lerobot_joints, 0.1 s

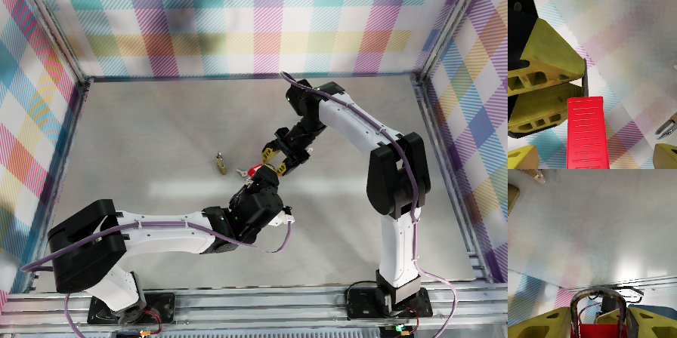R joints 25 118 101 -72 -40 73, 315 -36 140, -27 59 -76, -77 -61 -21, 29. L joints -67 89 46 7 -49 91, 268 1 158, 90 -19 -40, -23 55 -80, 61. Camera -174 22 948, 51 -1 -86, -2 -100 0
{"right_j1.pos": 25.3, "right_j2.pos": 118.2, "right_j3.pos": 101.1, "right_j4.pos": -72.1, "right_j5.pos": -40.3, "right_j6.pos": 73.3, "right_grip.pos": 32, "left_j1.pos": -67.0, "left_j2.pos": 88.6, "left_j3.pos": 46.3, "left_j4.pos": 6.7, "left_j5.pos": -48.9, "left_j6.pos": 91.1, "left_grip.pos": 65}

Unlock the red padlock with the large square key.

{"right_j1.pos": 25.3, "right_j2.pos": 118.2, "right_j3.pos": 101.1, "right_j4.pos": -72.1, "right_j5.pos": -40.3, "right_j6.pos": 73.3, "right_grip.pos": 0, "left_j1.pos": -67.7, "left_j2.pos": 89.4, "left_j3.pos": 46.2, "left_j4.pos": 9.8, "left_j5.pos": -49.7, "left_j6.pos": 91.3, "left_grip.pos": 66}
